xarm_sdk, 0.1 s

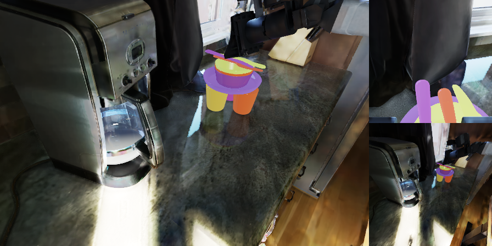R 588 -11 185, 89 -16 -43, -18 -98 0, 14. Camera 271 548 411, 52 -60 -60, -75 -66 2
arm.set_servo_cartesian([587.5, -11.0, 185.0, -179.8, -64.6, -10.6])
arm.set_gripper_position(165)

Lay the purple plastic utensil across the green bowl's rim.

arm.set_servo_cartesian([584.0, -8.9, 171.1, -179.8, -64.0, -12.5])
arm.set_gripper_position(0)
